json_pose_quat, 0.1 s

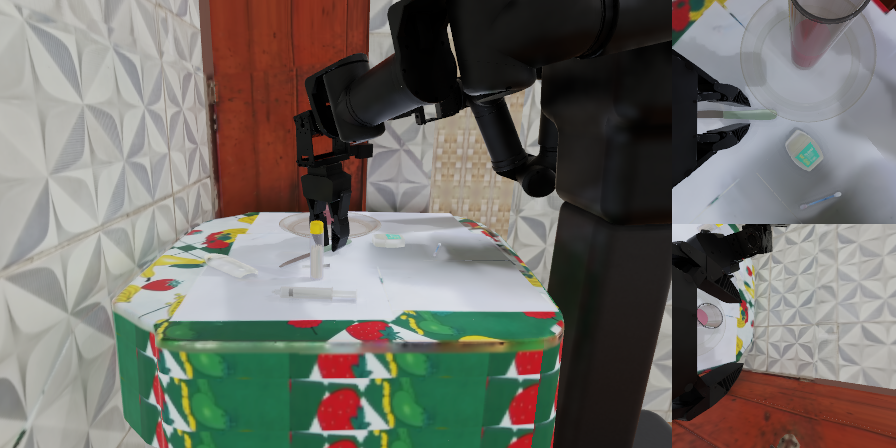R 473 -221 251, 96 15 -24, 16 -99 0, 94. L 492 -11 13, -6 -9 -99, -79 61 0, 30. Camera 425 773 259, 7 -97 -25, -100 -7 1
{"right": {"position": [0.473, -0.221, 0.251], "rotation": [0.050, -0.785, -0.062, -0.614], "gripper": 0.094}, "left": {"position": [0.492, -0.011, 0.013], "rotation": [0.048, 0.439, -0.897, 0.025], "gripper": 0.030}}

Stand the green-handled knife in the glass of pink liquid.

{"left": {"position": [0.490, -0.012, 0.011], "rotation": [0.055, 0.440, -0.896, 0.027], "gripper": 0.000}}
